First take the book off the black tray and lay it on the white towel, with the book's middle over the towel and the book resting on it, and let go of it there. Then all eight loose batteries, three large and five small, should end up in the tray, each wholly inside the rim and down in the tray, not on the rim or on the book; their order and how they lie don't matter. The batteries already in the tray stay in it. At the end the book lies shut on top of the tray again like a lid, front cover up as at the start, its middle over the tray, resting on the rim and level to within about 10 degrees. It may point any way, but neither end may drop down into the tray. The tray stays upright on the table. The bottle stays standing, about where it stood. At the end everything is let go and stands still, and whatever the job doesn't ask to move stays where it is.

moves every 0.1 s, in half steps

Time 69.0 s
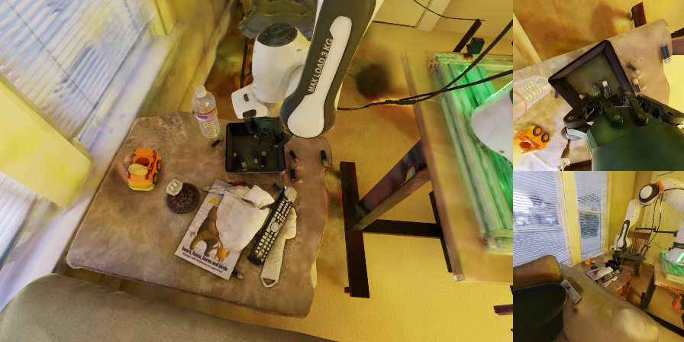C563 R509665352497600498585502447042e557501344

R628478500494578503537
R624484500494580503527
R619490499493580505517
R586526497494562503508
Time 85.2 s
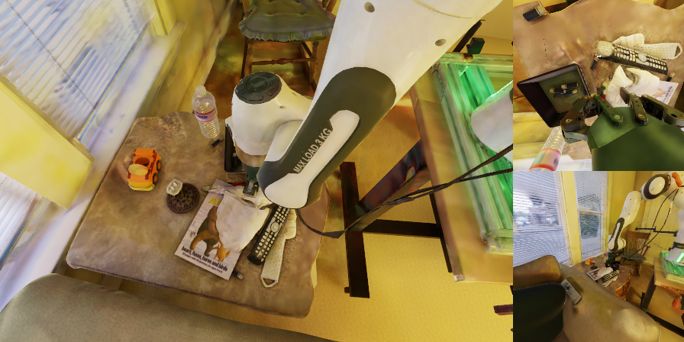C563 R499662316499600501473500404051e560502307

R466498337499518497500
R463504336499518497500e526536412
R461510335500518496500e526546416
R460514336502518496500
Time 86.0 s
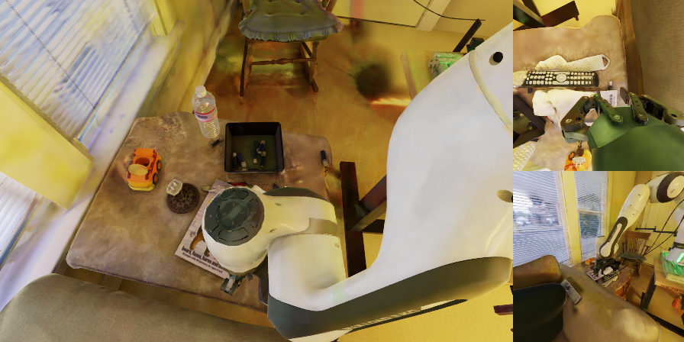C563 R493663266499600498457498410051e569512284

R475572479505502498500
R478554502505502496500
R478530506
R481512501
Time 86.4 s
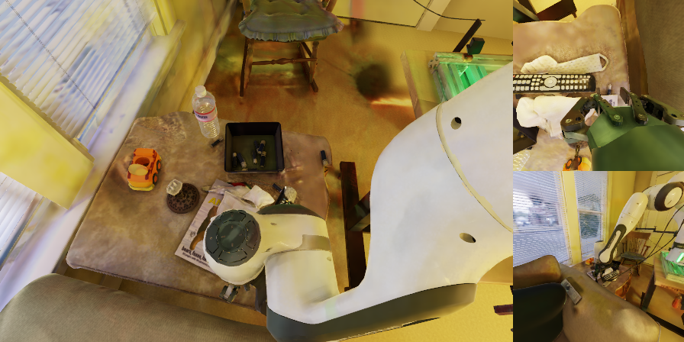C563 R492670265499600500456499410051e569519282

R485504498
R489504499
R492506502
R495508504
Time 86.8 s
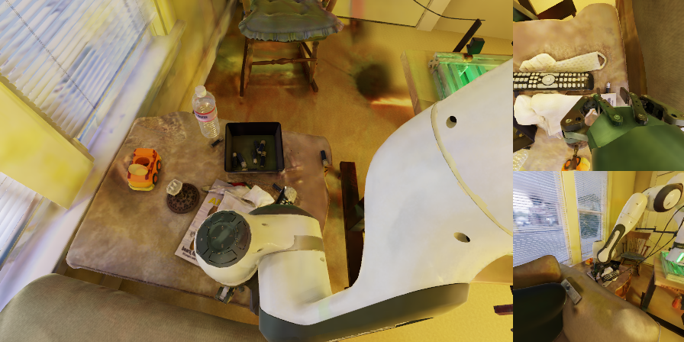C563 R490670265501600500456500410051e568521283

R498508504
R500504500
R501500498
hold
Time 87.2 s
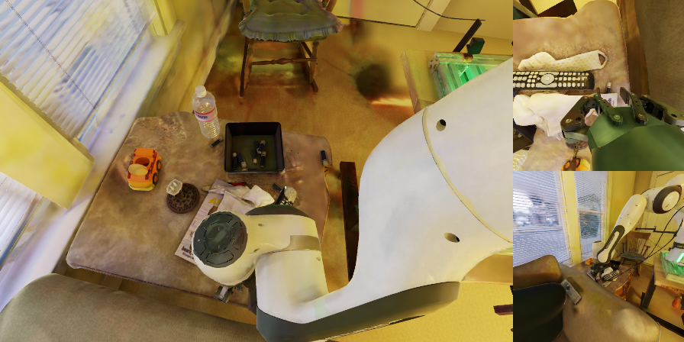C563 R490671265501600500456501410051e568522283

R503496499
R503496499
R503496499
R503496499
R503496499
R503496499
R503496499
R503496499
R503496499
R503496499
R502496501
R504496502
R503496504
R503498504
R503498504
R503498504
R504498502
R504498502
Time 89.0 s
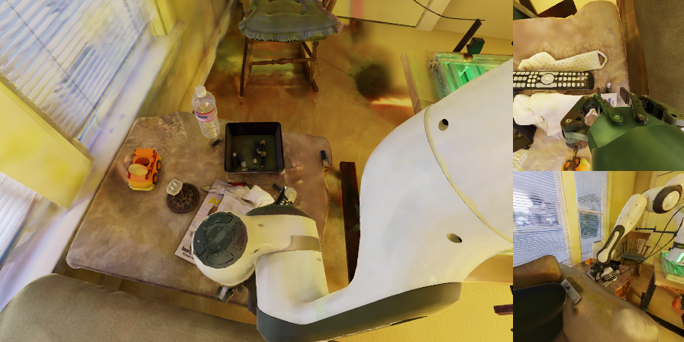C563 R490671265501600500456501410051e568522283

hold
hold
hold
hold
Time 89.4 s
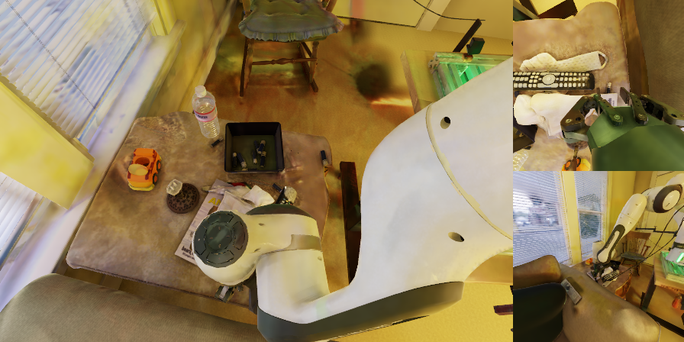C563 R491670265501600500456501410051e568521283

hold
R498526495499500502485
R496552491499502502485
R496566491499504502488
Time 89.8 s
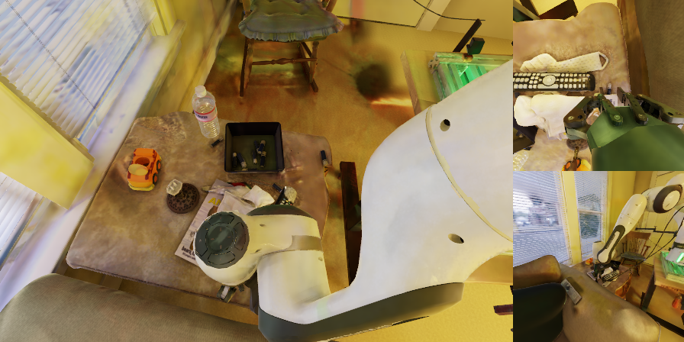C563 R491672265502600501456501410036e568522283

R492576489
R487564486
R481548485
R479534484497502505500
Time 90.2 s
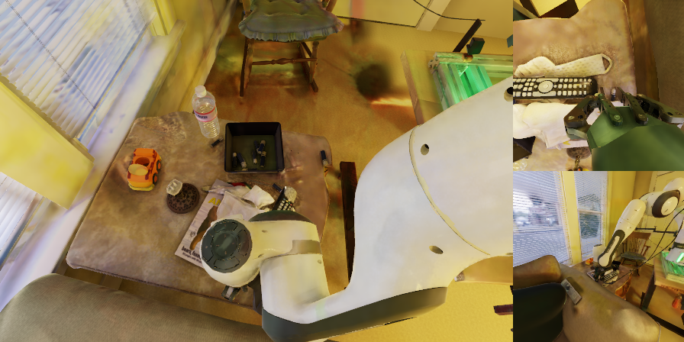C563 R493677266503600502455503411036e568527282

R477524483497502505500
R478522486497500505500
R482520488
R486516492
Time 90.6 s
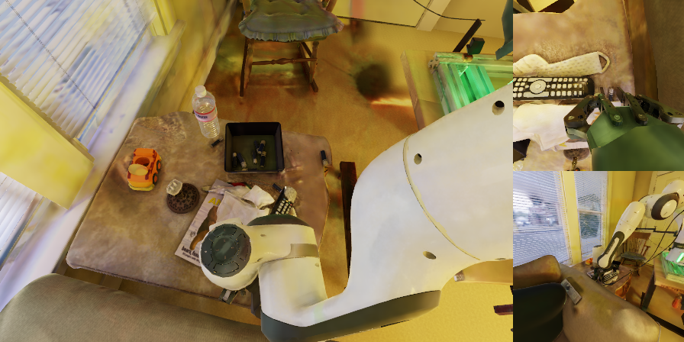C563 R491679265501600502455502410036e567529282

R491510495
R495502497
R496498498
R501494498
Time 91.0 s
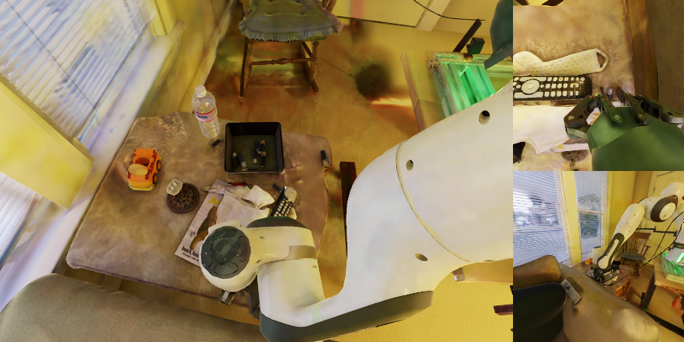C563 R490681264500600501455501411036e567531282

R503494499
R504496500
R504496500
R504496500
R504496500
R504496500
R504496500
R504496502
R504494502
R504494502
R504496502
R504496502
R505496503
R505498503
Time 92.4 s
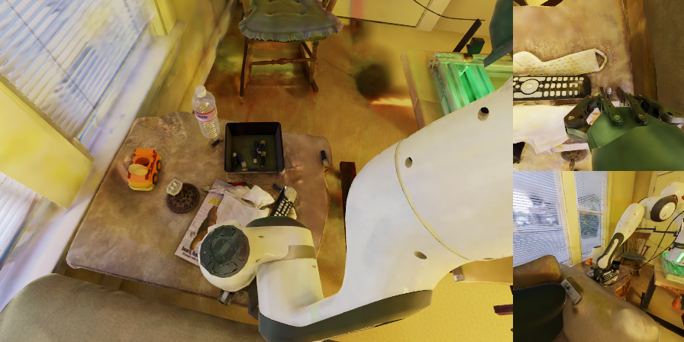C563 R490680264500600501455500411036e567531283

R505498503
R504498502
hold
hold
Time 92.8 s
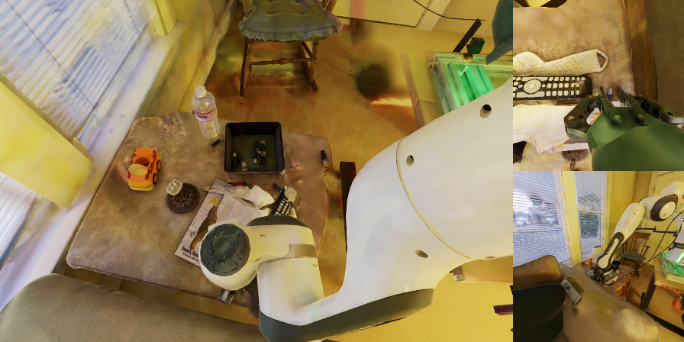C563 R490680264500600501455501411036e567531283

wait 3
R500502500
R500504500
R500504500500502500464
R500504500500500500464
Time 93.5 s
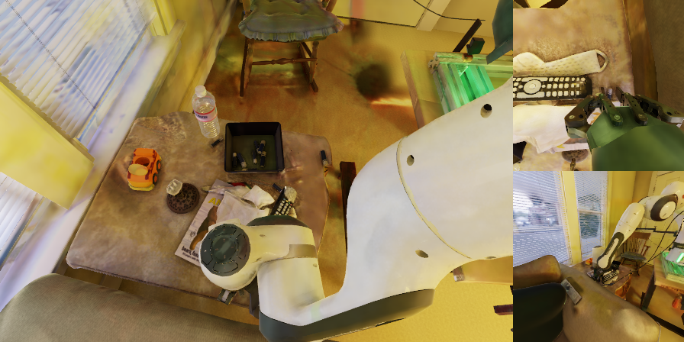C563 R490680264500600500455501411027e567530283

R500502500500500500467
R500502500500500500478
R500502500500500500488
R500504500500500500491
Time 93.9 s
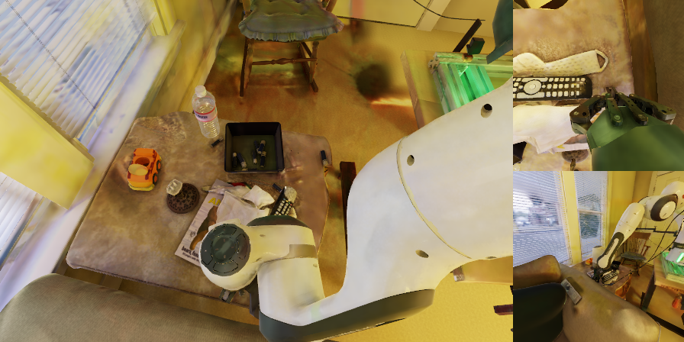C563 R490680264501600500455501411009e567530282

R512502491500500500491
R526500482500500500491
R540500474
R549498470
R537498479
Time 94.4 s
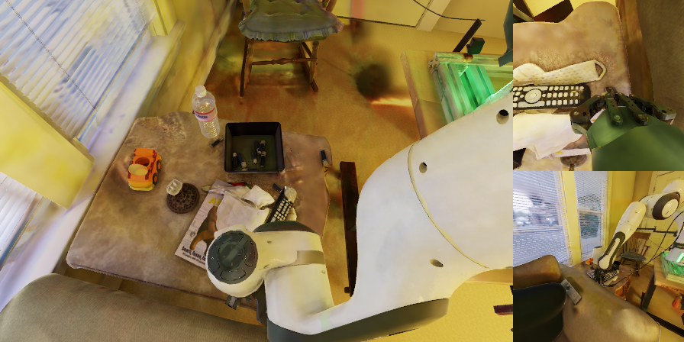C563 R495680260502600500456501410009e568529281

R522498489
R507460504
R498424512503504504491
R493400553502506505491
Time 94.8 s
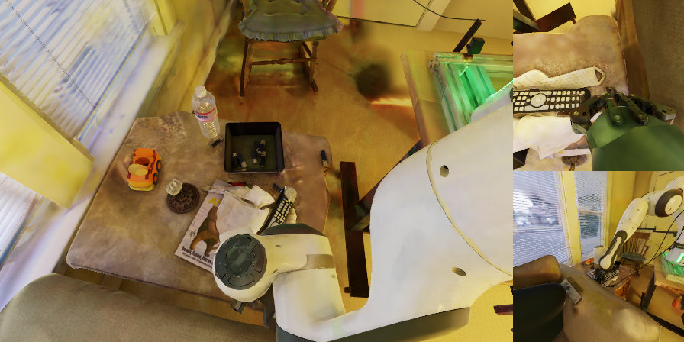C563 R497677260502600500456501410009e569525281

R492388594503508504491
R495414641503508504491
R496444669501510503491
R497472683501510503491
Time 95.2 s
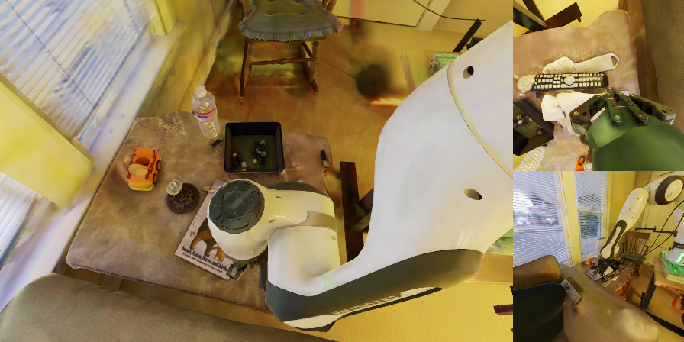C563 R496665278502600500452501412009e568512286

R494486684501510503491
R493492674501510503491
R489490665500510504491e460474597
R486490661499510506491e463476601
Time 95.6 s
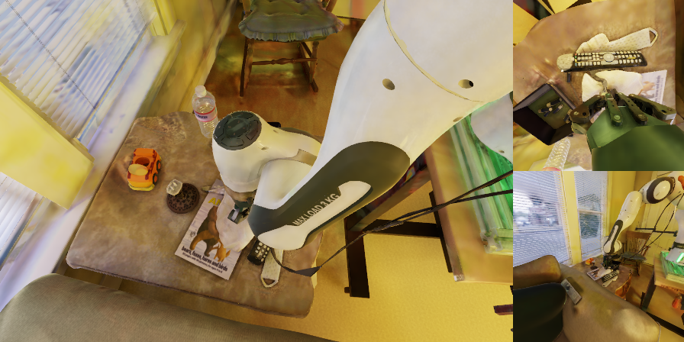C563 R496665306503600501447502415009e562509299

R485488661497510505491
R483488664500508504491
R480488665500508504491
R479490667500506504491
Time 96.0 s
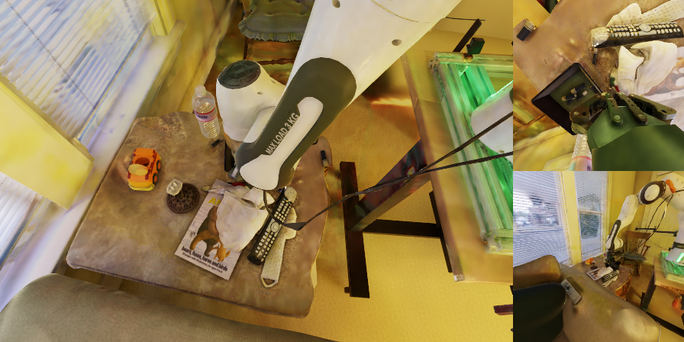C563 R495665331502600500442501418009e557507313

R479492667502506505491
R479518653503506504491
R476542640503506504491
R473564595
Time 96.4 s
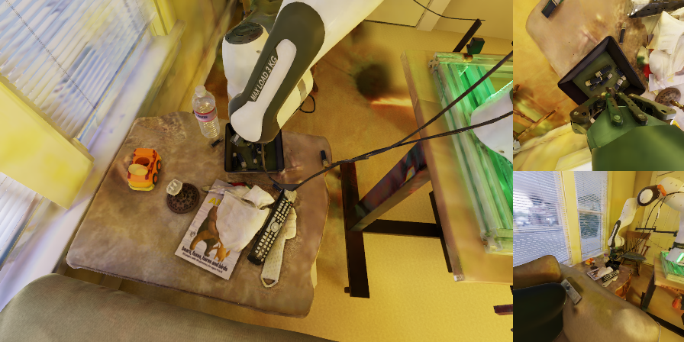C563 R496666354502600499439501421009e554508326

R470582554
R471572523
R470554509
R468534508504498505491
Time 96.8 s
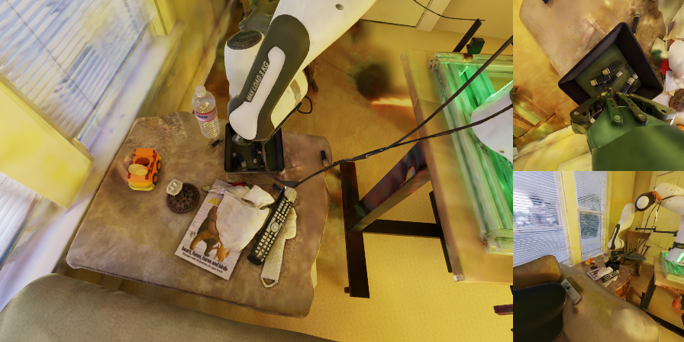C563 R496673357503600498438500421009e552514330

R466520511504498505491
R469514515504498505491
R476514514504500505491
R486512513
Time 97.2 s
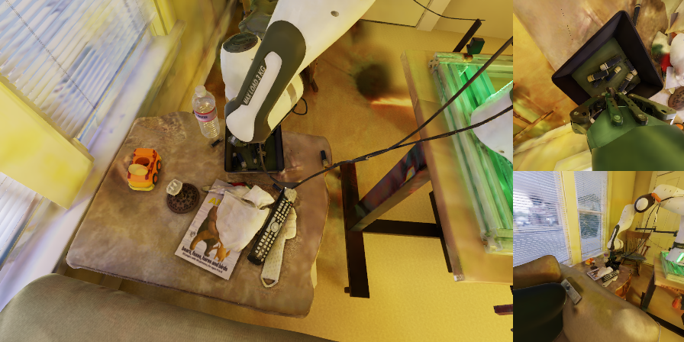C563 R492674358501600499439500420009e552517330

R495510509
R499504502
hold
R502496496
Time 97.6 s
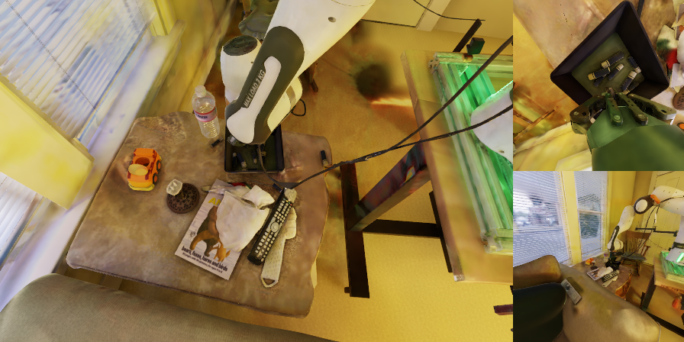C563 R492676359500600500439500421009e552518330

R502496496
R502496496
R504496497
R503496499
R503496499
R503496499
R503496499
R503496499
R503496499
R503496499
R503496499
R503496499
R503496499
R503496499
R504496500
R504498500
R504498500
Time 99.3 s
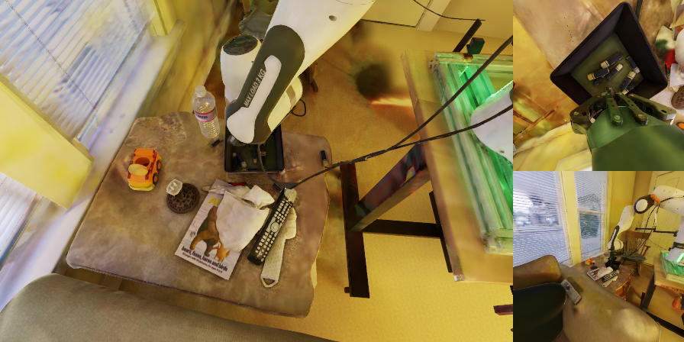C563 R492675359500600500438500421009e552518330

hold
hold
hold
hold
hold
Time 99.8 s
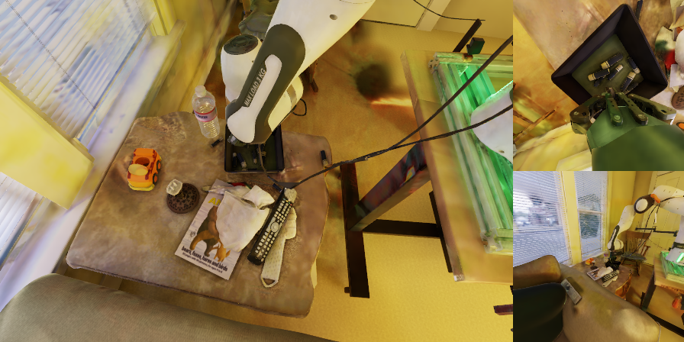C563 R492675359501600500438500421009e552517330

R500460496500500500515
R503422495498500499515
R533410452491512491515
R566414413483522481506
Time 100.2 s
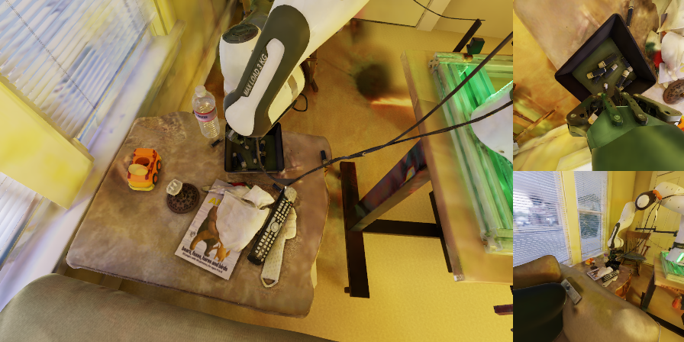C563 R493668356501600498436499423024e553511330

R599440374476532473508
R615464353473538469508
R617494350473540471505
R613514357473540471500
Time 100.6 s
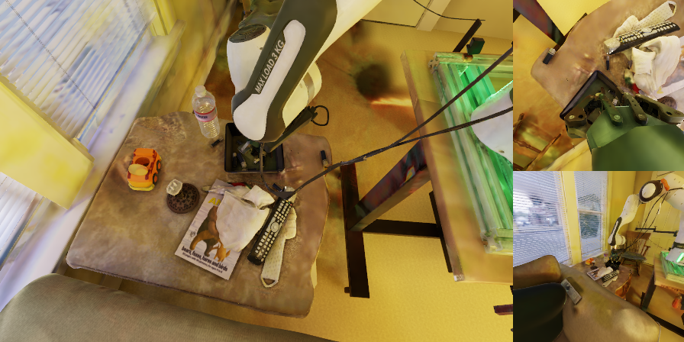C563 R508663336513598483425499434032e557502326

R583538395480532478500
R555554430487522486500
R524546465493514492500
R507538488496510495500
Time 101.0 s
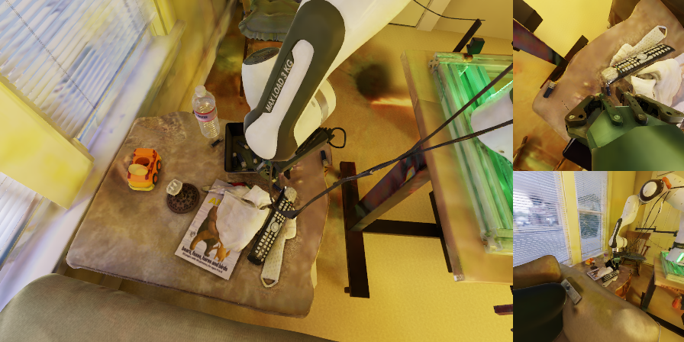C563 R518667324519595476419501441032e557502325

R494528499498508499500
R486522501498508499500
R484518500500508500500
R485518498500508500500
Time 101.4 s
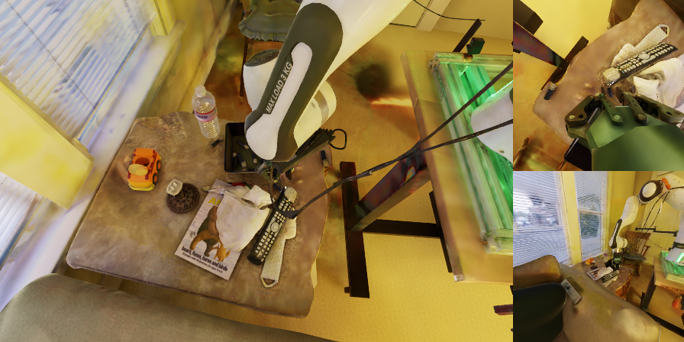C563 R518668324519595475418501442032e556503325

R485518498e492520507
R489516499e492518507
R493512501
R496506503
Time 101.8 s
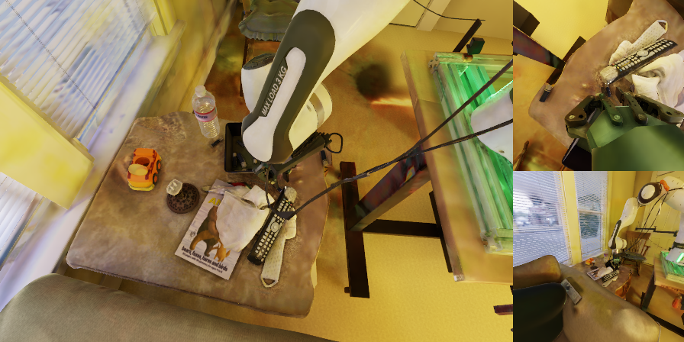C563 R517670324518595474417501444032e555505326

hold
hold
R502496501
R502496501
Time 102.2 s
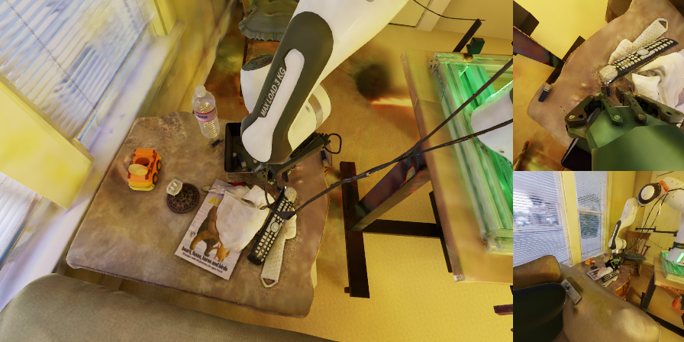C563 R516671324518595474417501444032e555506326

R504496502
R502496501
R502496501
R502496501
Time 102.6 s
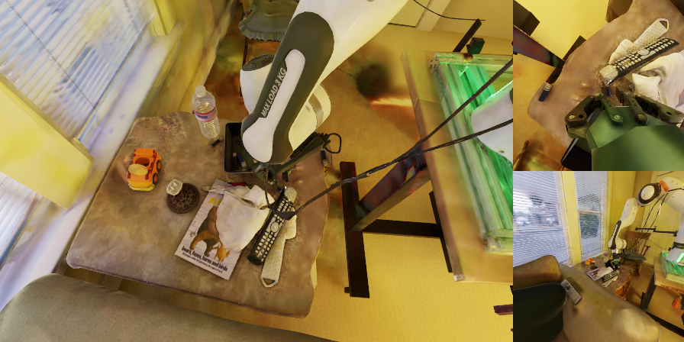C563 R516671324518595475417501444032e555506326

R502496501
R503496499
R503496499
R503496499
R504496500
R504496500
R504496500
R506512497
R507530492
R508540490
R508550490
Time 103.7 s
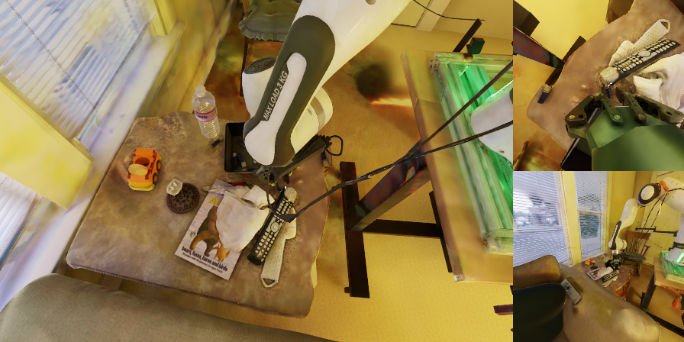C563 R518672323518595475417501444032e555507326

R507554492
R502556492
R494546494
R488538498
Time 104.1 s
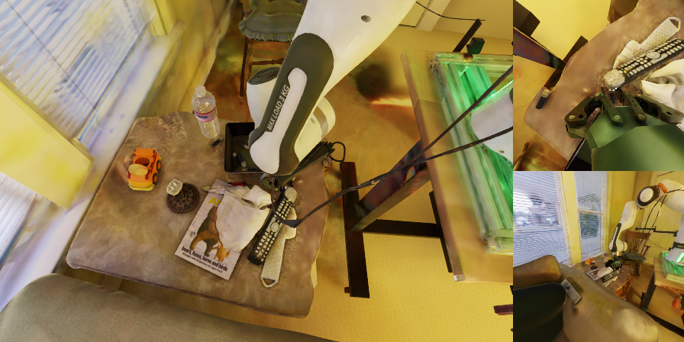C563 R520676322519595475417502444032e554510326

R485528498
R484524500
R487522499
R488522500
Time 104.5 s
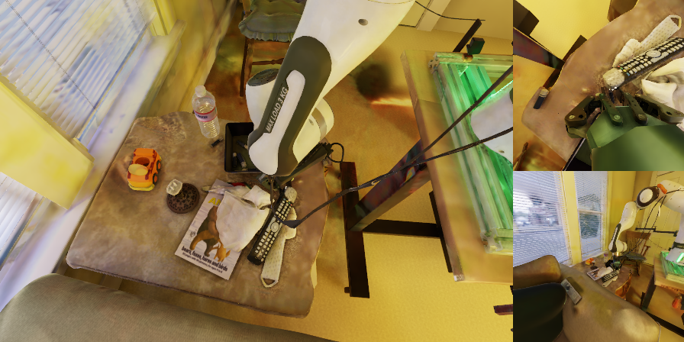C563 R519677322519595475417502444032e554511326

R491522500
R494518499
R496510498
R498504499
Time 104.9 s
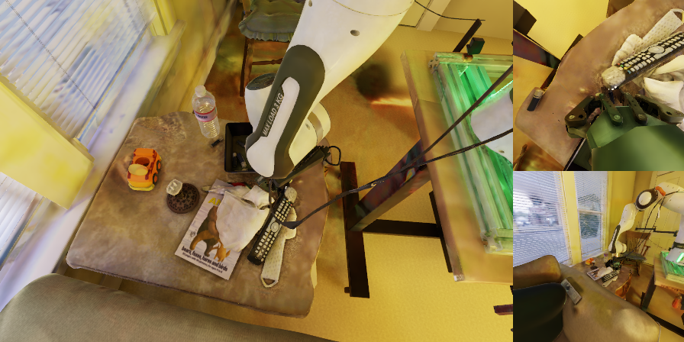C563 R518680322518595475417501445032e553514326

hold
R500494500
R500494500
R503494499
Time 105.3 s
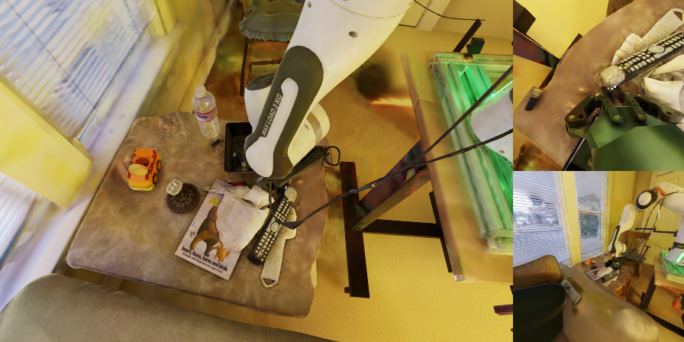C563 R518680322518595475417501444032e553514326

R503494499
R503494499
R503494499
R503494499
R503494499
R503494499
R503494499
R503494499
R503494499
R504496500
R506496501
R506498501
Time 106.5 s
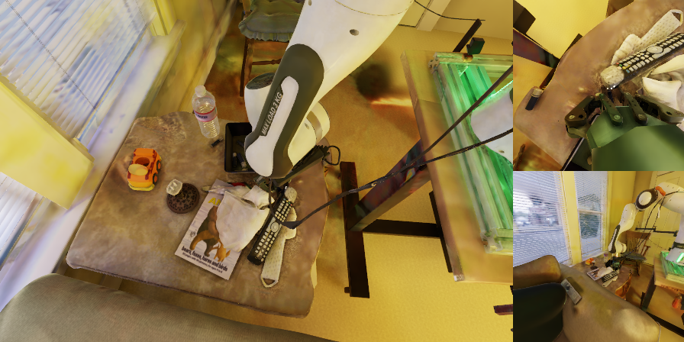C563 R518680322518595475417501444032e553513326

R504498500
hold
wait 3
R500502500
R500504500
